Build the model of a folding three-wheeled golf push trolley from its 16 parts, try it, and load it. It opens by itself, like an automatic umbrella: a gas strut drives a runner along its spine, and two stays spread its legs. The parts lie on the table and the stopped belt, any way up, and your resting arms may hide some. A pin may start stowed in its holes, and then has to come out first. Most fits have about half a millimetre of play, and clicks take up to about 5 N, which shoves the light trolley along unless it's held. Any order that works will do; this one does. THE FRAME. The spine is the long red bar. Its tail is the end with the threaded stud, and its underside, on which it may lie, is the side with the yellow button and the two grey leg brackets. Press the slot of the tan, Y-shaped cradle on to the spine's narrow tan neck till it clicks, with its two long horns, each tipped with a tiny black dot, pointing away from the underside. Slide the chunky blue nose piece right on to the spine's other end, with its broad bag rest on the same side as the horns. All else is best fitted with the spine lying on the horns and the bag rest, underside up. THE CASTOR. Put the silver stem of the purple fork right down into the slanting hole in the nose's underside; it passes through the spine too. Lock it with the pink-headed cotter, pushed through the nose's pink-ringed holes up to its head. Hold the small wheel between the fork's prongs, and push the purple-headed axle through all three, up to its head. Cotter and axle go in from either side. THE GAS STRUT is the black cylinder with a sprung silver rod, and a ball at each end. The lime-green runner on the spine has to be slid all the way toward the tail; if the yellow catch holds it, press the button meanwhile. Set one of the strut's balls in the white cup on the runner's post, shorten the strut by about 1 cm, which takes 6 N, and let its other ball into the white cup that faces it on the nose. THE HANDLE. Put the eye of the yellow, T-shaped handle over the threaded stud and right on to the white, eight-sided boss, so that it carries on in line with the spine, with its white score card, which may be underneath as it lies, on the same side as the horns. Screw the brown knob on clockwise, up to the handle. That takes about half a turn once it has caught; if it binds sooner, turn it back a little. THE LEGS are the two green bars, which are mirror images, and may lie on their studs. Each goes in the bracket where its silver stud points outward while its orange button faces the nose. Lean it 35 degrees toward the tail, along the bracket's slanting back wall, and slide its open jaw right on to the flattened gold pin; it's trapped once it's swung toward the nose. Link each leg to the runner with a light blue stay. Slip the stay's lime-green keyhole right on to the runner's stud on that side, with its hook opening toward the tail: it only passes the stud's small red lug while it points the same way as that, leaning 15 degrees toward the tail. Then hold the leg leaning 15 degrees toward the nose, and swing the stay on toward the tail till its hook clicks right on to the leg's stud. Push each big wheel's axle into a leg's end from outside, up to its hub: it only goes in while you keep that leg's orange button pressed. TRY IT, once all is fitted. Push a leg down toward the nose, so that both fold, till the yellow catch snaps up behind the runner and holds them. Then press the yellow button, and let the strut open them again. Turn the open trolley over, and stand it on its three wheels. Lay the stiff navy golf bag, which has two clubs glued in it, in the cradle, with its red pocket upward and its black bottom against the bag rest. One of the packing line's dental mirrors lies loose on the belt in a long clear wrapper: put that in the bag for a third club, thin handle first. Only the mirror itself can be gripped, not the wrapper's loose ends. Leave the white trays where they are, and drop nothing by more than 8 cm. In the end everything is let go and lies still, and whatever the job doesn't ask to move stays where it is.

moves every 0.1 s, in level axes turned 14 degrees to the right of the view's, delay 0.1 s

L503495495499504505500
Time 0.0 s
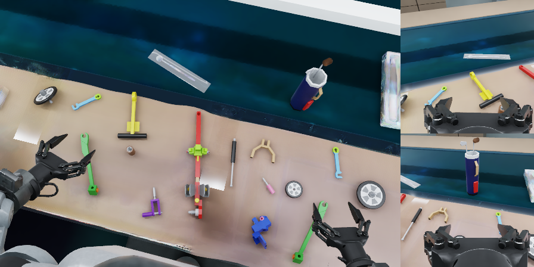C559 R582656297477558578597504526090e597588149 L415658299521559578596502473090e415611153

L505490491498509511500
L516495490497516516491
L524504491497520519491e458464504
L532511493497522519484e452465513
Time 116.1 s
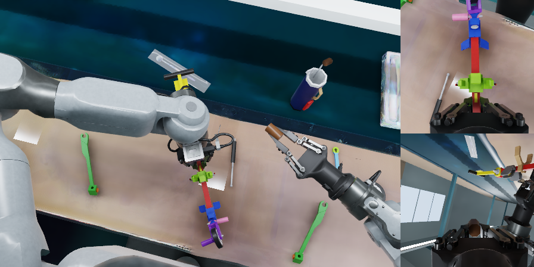C559 R533623323414509550453523415022e640567221 L494675303517598488409511460014e399575294

L472495495513525497490
L472497496513525498490
L473497495513525499490e468498471
L473497496513524499490e468501467
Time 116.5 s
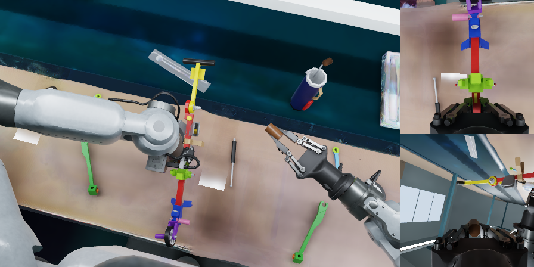C559 R533623323414509550453523415022e640567221 L484673304518598502402518500014e386570285

L475493494512524500490
L475490494513524501490
R493497497 L482482497512520501490
R487493494 L486476496509516502490
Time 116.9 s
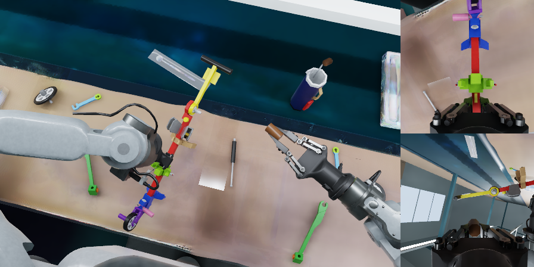C559 R533623323414509550453523415022e640567221 L475671304520597513407515534014e375569273

R468501495 L494475499506510501490
R453513498 L497478500503505500490
R440521493 L500486501
R439523492 L500493502
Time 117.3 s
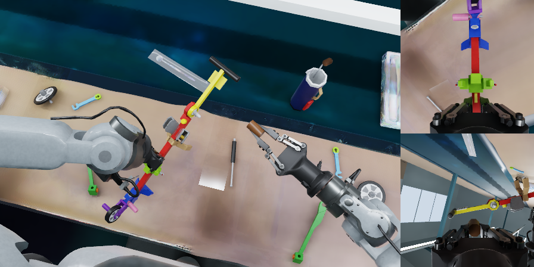C559 R520625323415510552451524416022e639570230 L471662302520596518414509550014e370565265

R446518495 L500498501
R452514497 L501498501e502491502
R465508501 L501498501e502489503
R474505504
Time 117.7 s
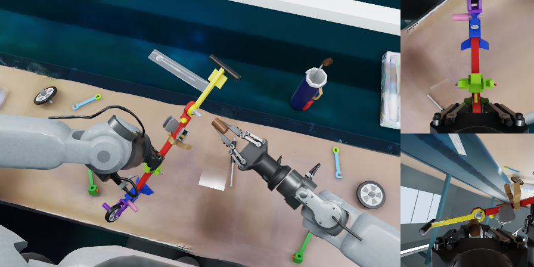C559 R500632322414510551452523415022e635577248 L471661302521596518414509550014e370563264

R488502505
R496500502
R501500502
R501500503
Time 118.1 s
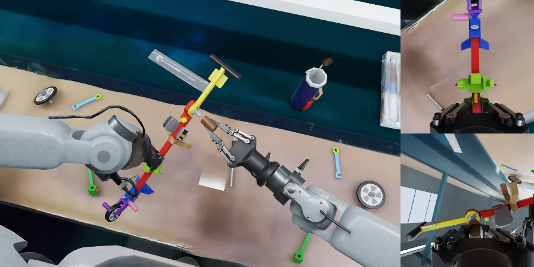C559 R495633323414509550453523415022e633579254 L471661302521596518414509550014e370562265

R501500503
R501500502
hold
hold
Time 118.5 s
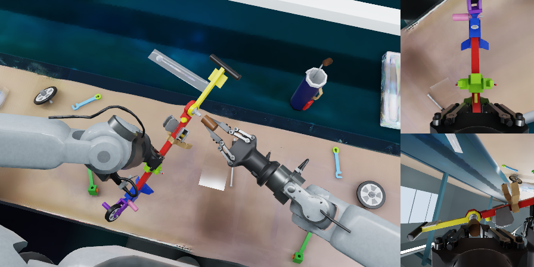C559 R495633323414509550453523415022e633579254 L471661302521596518414509550014e370562265

R499502501
R497504502
R497504501
R496502501
R495500502
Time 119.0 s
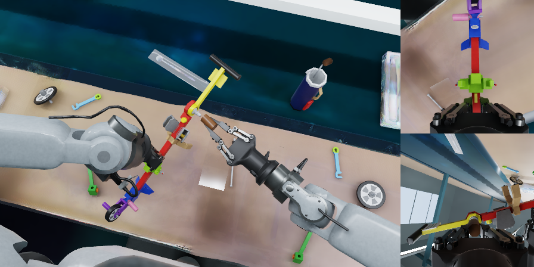C559 R495634324414510550453523415022e632580255 L471661302521596518414509550014e370562265

R495500501
R497500500
hold
hold
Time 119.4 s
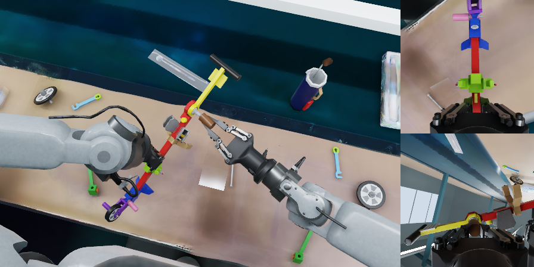C559 R493634324414509550453523415022e631580257 L471661302521596518414509550014e370562265

hold
R497500501
R494500502
R493500503
R492500503
R493501504
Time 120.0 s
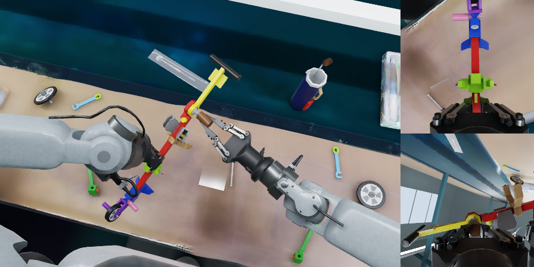C559 R491634325414510550453523415022e630581259 L471661302521596518414509550014e370562265

R493500504
R496500502495501502490
R498500500490501505490
R499500499483502510490
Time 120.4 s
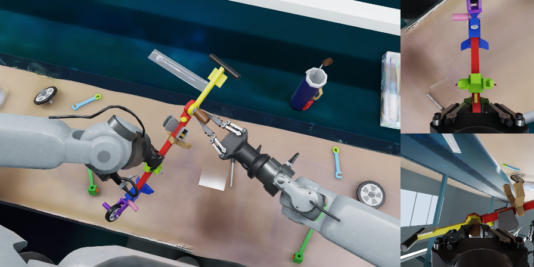C559 R489635327414510551452517414022e629582261 L471661303521596518414509550014e370562265

R499499500477502513490
R499499499470503517490
R499499500466504521490
R499499499464504522490
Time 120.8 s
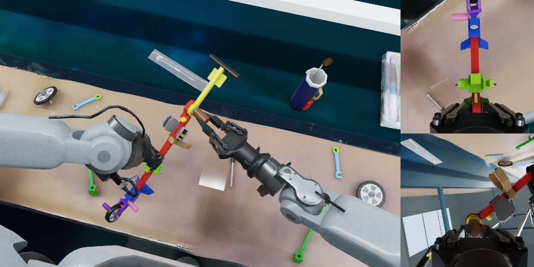C559 R489635327414511550449473418022e629583260 L471661302521596518414509550014e370562265

R499499499463504522490
R499498499463504522490
R499498499463504522490
R499498499463504523490
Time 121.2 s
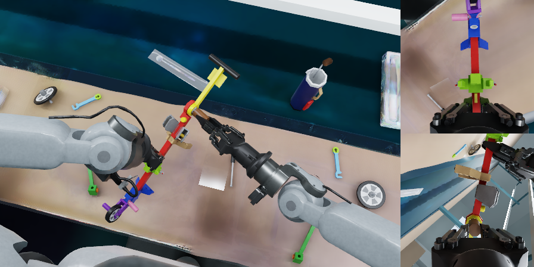C559 R489635327414511550463420453022e629585259 L471661302521596518414509550014e370562265

R499498499463504523490
R499499499463504522490
R500498499463504522490
R500498499463504522490
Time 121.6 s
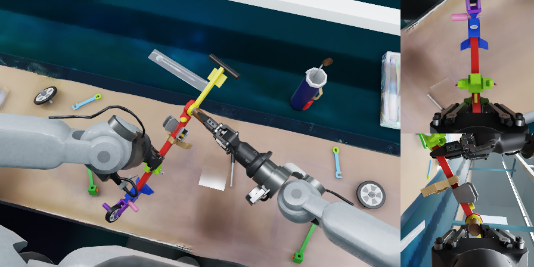C559 R489635327414510549493401508022e630588257 L471661302521596518414509550014e370562265

R500498499463504522490
R499498500463504522490
R499498500462504522490
R500498500462505522490
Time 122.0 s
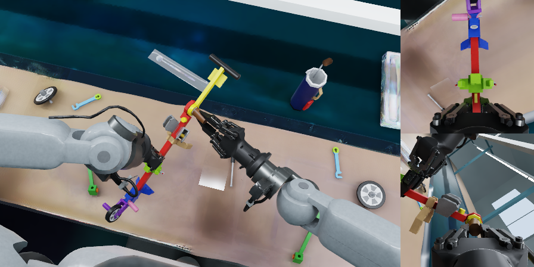C559 R488635327414509549526424560022e630589256 L471661302521596518414509550014e370562265

R500498499463505522490
R500498499463504523490e500497502
R500498500463504522490e500496502
R500499501464504521490
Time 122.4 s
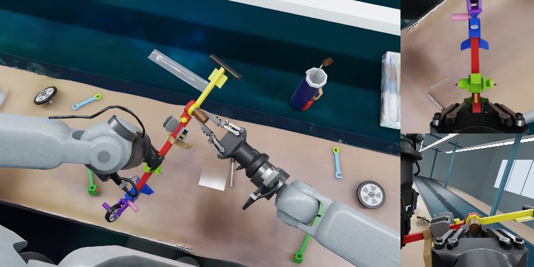C559 R488634327414509550548481586022e630590255 L471661302521596518414509550014e370562265

R499498500463504522490
R500499500463504522490
R500498500463504522490
R500499500464504521490
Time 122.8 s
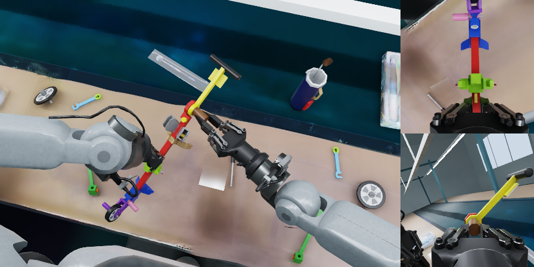C559 R488634327414509551549545575022e630590255 L471661302521596518414509550014e370562265

R500499500466504520490
R500499500471503518490
R501499500475503515490
R501499500480503512490
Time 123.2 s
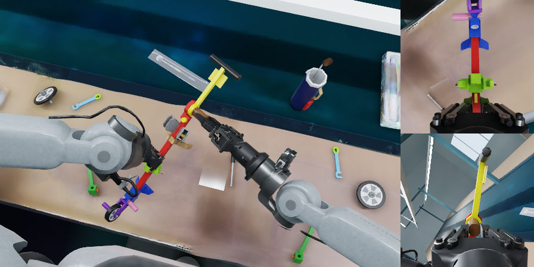C559 R488634327414509551533585541023e630591254 L471661302521596518414509550014e370562265

R500498500484502510490
R500498499489501507490
R500498499493500505490
R499498499496500503490
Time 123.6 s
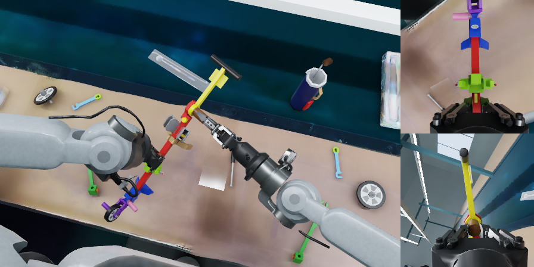C559 R489635327415509551523595520024e630592253 L471661302521596518414509550014e370562265

R499498499
R499498499
R499498499
R499498499
R499498499
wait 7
R500500500500500500514
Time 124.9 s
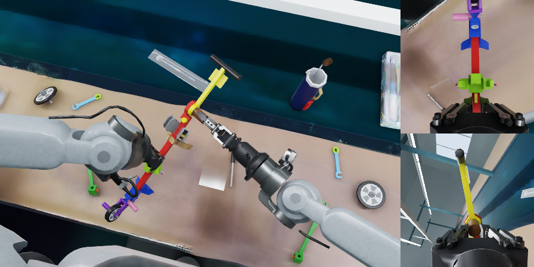C559 R488634327415509551521596518024e630592253 L471661302521596518414509550014e370562265

R500500500500500500509
R500500500501500499506
R501503502
R502503502
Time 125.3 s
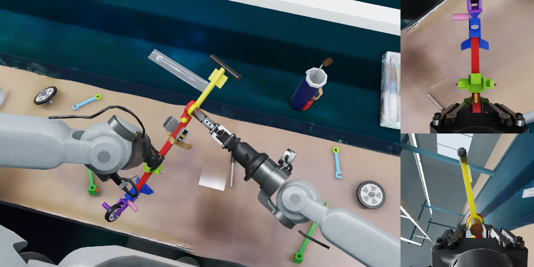C559 R488633327414509551521596519032e630592253 L471661302521596518414509550014e370562265

R501502501
R510501496
R519500490
R526500486
R528501484
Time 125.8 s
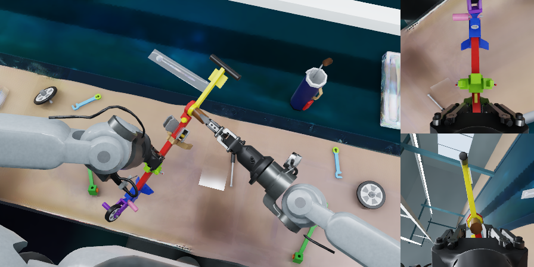C559 R492633325414509551521596519032e633588249 L471661302521596518414509550014e370562265

R540505481506496492500 Le502491503
R552510477512491485500 Le503489503
R559516483516491481500 L501500502501496498490
R560520488517491479500 L502501504501492496490
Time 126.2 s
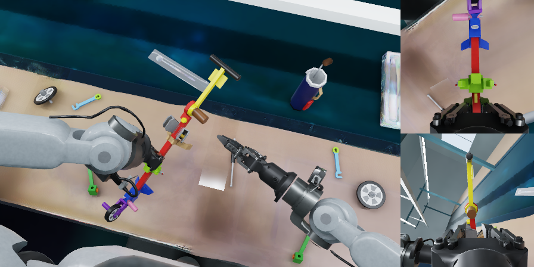C559 R507635315411514543530589534032e638578236 L471661303521596519414509549014e371560265

R556522489517490479500 L503502505501486493490
R554522491518490480500 L506502507500481491490
R551523490518490480500 L506501506499480489490
R551523489518490480500 L507499507499479488490
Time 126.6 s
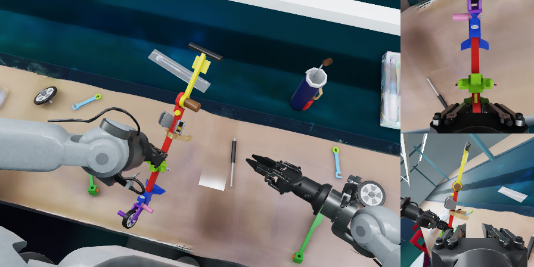C559 R528644309411530533545565561032e640567223 L473662306526593525406519529014e369563263

R551521489518489480500 L507498507498479487490
R551521489517489479500 L508497506497480486490
R553518490517490480500 L507495507496480486490
R554516489518490481500 L508494508495481486490
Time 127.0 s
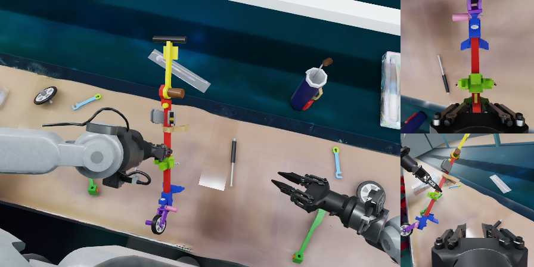C559 R547653303417547528546532583032e640561215 L475661309535589530407537498014e367567258

R553511491515491483500 L508493509494481486490e495510487
R549506492511493486500 L506492509494481486490e495511486
R537501497507497491500e496495481 L507491509493482485490
R527498499503499495500e497499485 L507491509492482485490
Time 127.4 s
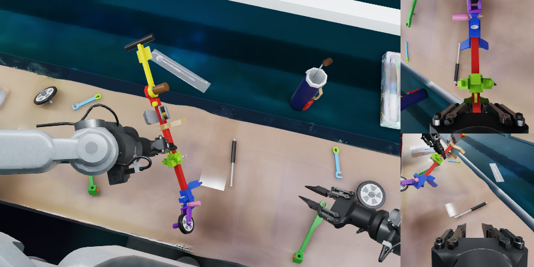C559 R566657299425559528539506592032e638555207 L478659311544584532421553469014e365570253

R514497501 L506490511491482485490
R506498502 L507490510491483485490
L506490511491483486490
L506490509490484486490
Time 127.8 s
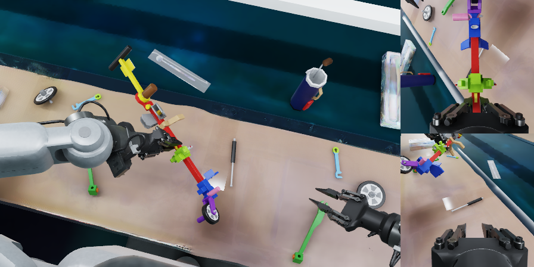C559 R571656299426561529539503592032e637555204 L481655313554578532446561443014e363572250

L506490509489484486490
L505491510488484486490
L505492510488484487490
L504493510487484487490
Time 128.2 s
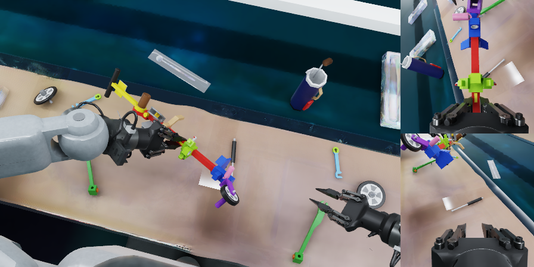C559 R571656299426561529539503592032e637555204 L484652315562572531474557422014e363573247

L505494509486484488490e500507498
L504495509486484489490e501508499
L506496508486484489490
L506499507485484490490
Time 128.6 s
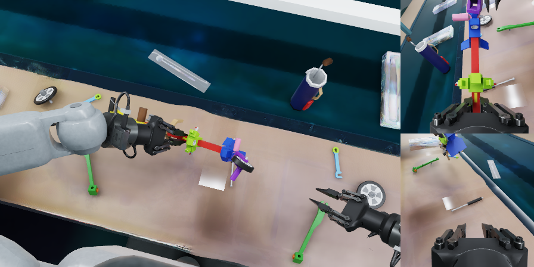C559 R571656299426561529539503592032e637555203 L486650316567567531503539408014e363575247

L506502507485485492490
L506503507485484493490
L506505506484483494490
L506508504484483496490
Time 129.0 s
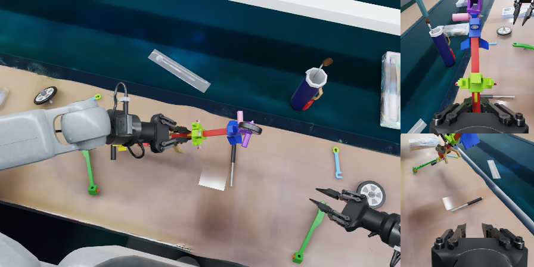C559 R571656299426561529538503592032e637555203 L489651318569566531530514406014e364578249

L506511504484483498490
L507513503484483499490
L506516503485483501490
L505519502486482503490
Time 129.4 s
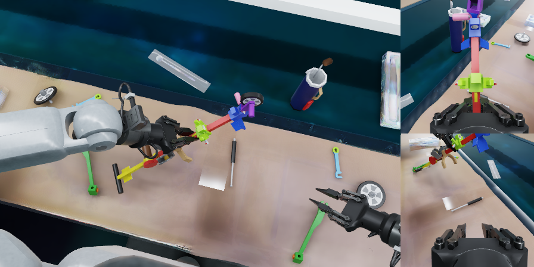C559 R571656299426561529538503592032e637555203 L491656318563571532554490417014e367582255

L505522501486482505490
L506523500486482507490e519503535
L505525500488482509490e524500540
L503527500490483511490
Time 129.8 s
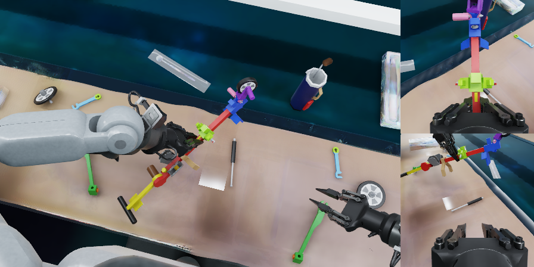C559 R571656299426561529538503592032e637555203 L493665318548582532577478440014e374587266

L502531499490483513490
L502532499490483514490
L502531498492485514490e540509537
L500529499494486514490e540506533
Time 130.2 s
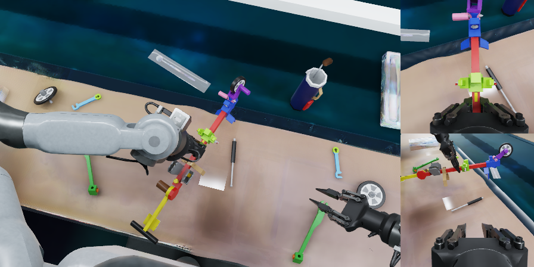C559 R571656299426561529538503592032e637555203 L494677317526592528593485466014e387592280

L498521501497491512490
L498514502498495509490
L497512501498496507490
L497511500499497507490
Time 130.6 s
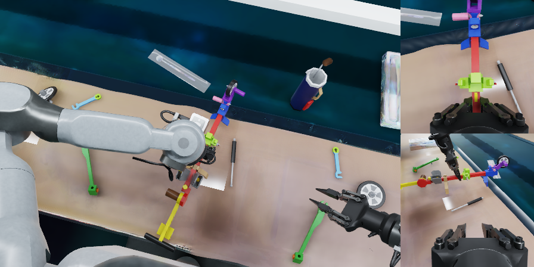C559 R571656299426561529538503592032e637555203 L495685317510596525598495480014e398595289

L496506500500499505490e511489512
L497502500e505486509
L496499504
L497499502
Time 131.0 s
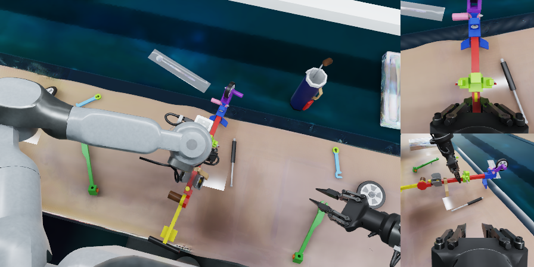C559 R571656299426561529538503592032e637555203 L495687316506597524599498484014e402594292

L497499501
L497499501
L498500500
hold
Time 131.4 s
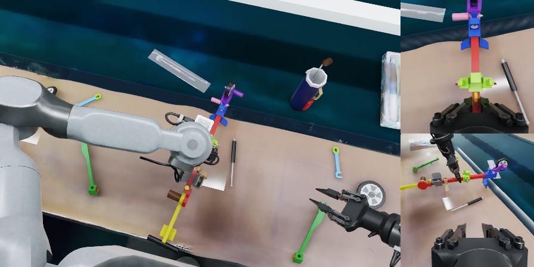C559 R571656299426561529538503592032e637555203 L494687316505597525599499483014e402593292

hold
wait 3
L499504500
L499507500
L500508500
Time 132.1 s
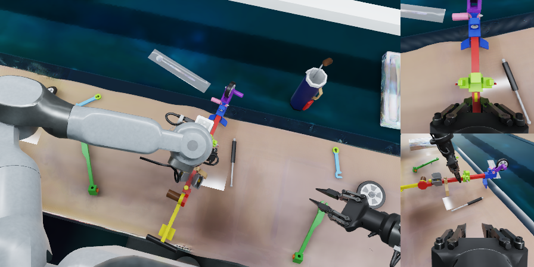C559 R571656299426561529538503592032e637555203 L494688317504597525598500482014e402593292

L500508500e504492506
L500505500e505488507
L498504502
L499505502
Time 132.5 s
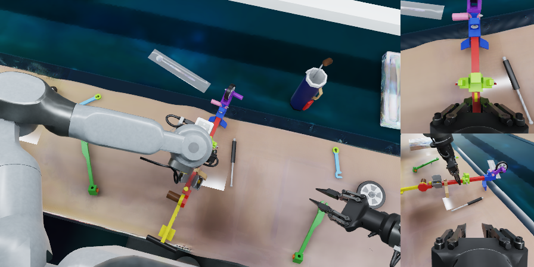C559 R571656299426561529538503592032e637555203 L494690316504597525598500482014e403591294

L500506501
L500505500e504494504
L500503500e504493504
hold
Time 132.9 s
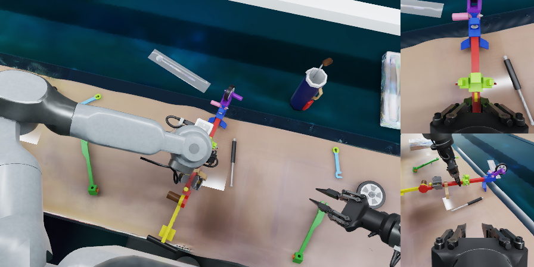C559 R571656299426561529538503592032e637555203 L494692316504597525598500482014e404590294

hold
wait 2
L501500500500499500515
L500500500500499500515
L500500500500500500513
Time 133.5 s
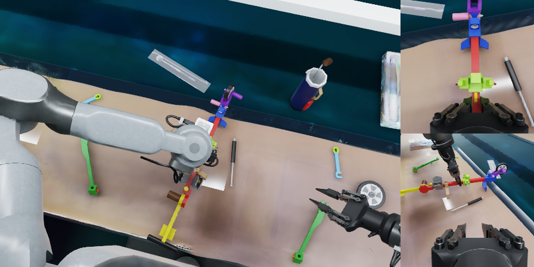C559 R571656299426561529538503592032e637555203 L494692317504597525598500483020e404589295

hold
hold
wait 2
L499491497
L499482495
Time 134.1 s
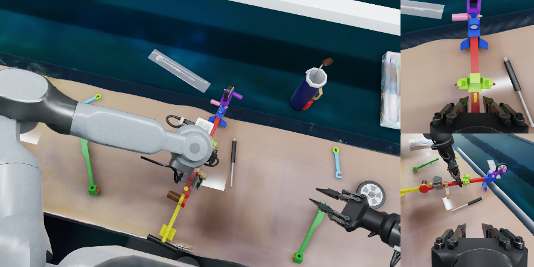C559 R571656299426561529538503592032e637555203 L493691316504597525598500483028e404589295

L500475495
L500474495
L502472507e501476506
L505469519e504472508
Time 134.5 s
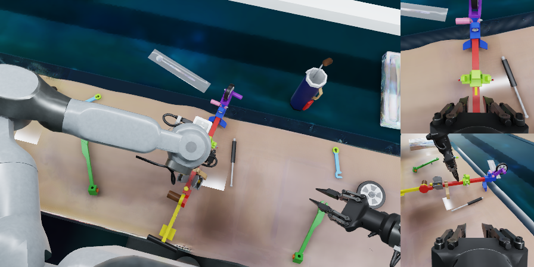C559 R571656299426561529538503592032e637555203 L493682314504597524599500483028e402585295

L504478520501501500495
L502490512501501500495
L501497506
L502497505
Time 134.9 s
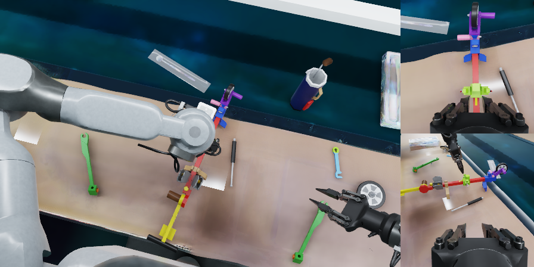C559 R571656299426561529538503592032e637555203 L494675320504597525598500482025e403578297

L503496505e505488504
L503496506e505487505
L501497505
hold
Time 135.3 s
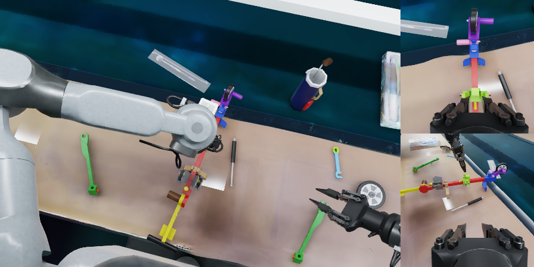C559 R571656299426561529538503592032e637555203 L494674322505597525598500482024e404575298

hold
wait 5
L500508502
L500515504
L500519504
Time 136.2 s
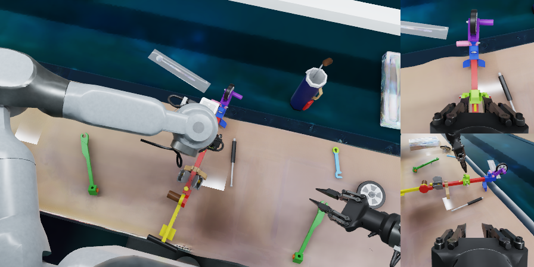C559 R571656299426561529538503592032e637555203 L495676323505597525598500482024e405575298

L500519505
L500517504
L500516503
L500509502500499501484
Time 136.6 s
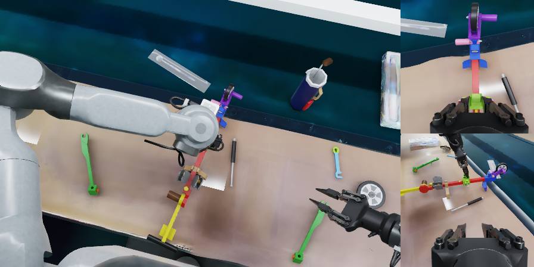C559 R571656299426561529538503592032e637555203 L495682325504597525598500482024e406578298

L500504500500499501484
L500502499499500500490
L499501499499500500493
L499501499500500500493
